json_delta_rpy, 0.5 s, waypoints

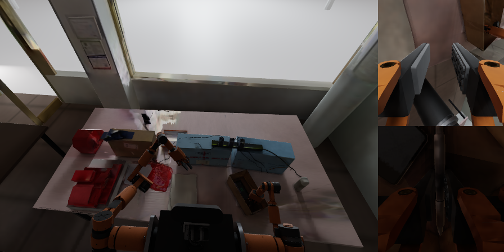R 356 -439 28, 0 0 -100, -43 -90 0, 9. L 478 54 314, -25 -57 -79, 0 -81 58, 26. Camera -95 13 1419, 66 4 -75, 6 -100 -1

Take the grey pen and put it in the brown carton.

{"right": {"position": {"x": -0.1, "y": 0.2, "z": 0.2}, "grip": 0.33}, "left": {"position": {"x": 0.1, "y": -0.3, "z": -0.2}, "grip": 0.39}}
